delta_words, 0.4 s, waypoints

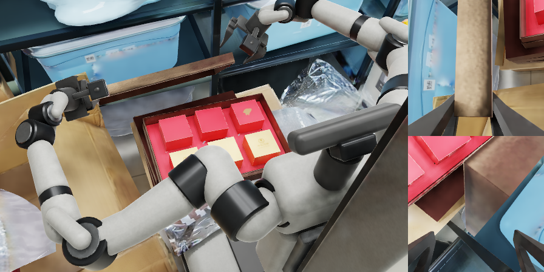R 88 904 878, -54 83 -14, -82 -48 32, 81. L -291 885 705, 38 66 65, 27 59 -76, 30. Camera 1082, 0 84 55, 100 0 0

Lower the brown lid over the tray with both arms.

R left 8 down 3 tipnear 7 tipleft 1 open 4 L right 0 tipaway 0 close 30
